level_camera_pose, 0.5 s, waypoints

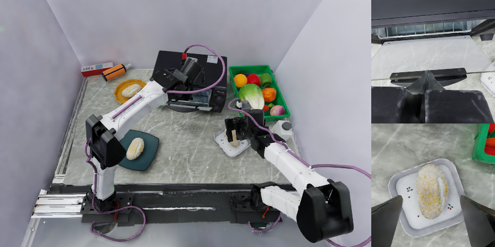R 249 754 421, -17 67 72, 96 -5 28, 87. L 9 623 515, 12 72 69, 98 1 -19, 0. Camera 855, 2 86 51, 100 -2 0
R562689355483567572596495528087 L502656379512572569598501481000

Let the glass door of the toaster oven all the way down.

L502664383512572569598501481000
